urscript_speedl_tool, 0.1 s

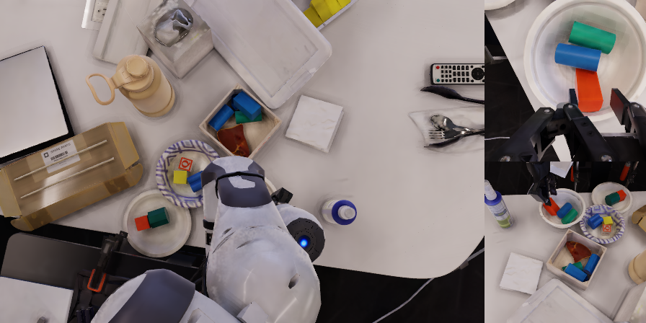R 39 1087 -28, -15 98 8, 54 1 84, 41. Camera 1177, 0 100 8, 100 0 0

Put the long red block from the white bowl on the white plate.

speedl(in_tool([0.000, 0.000, 0.031, 0.00, 0.00, 0.00]), a=5)
rq_move(136)
